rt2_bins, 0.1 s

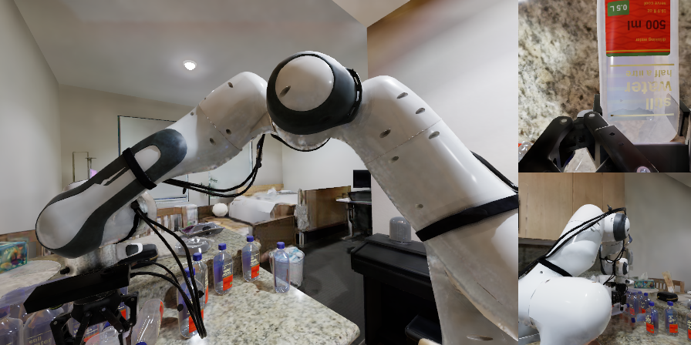R 538 342 102, -14 -4 -99, 37 92 -9, 61. Camera 26 404 455, 71 -71 0, -71 -71 -3

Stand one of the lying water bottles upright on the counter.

0 124 117 130 120 121 122 194
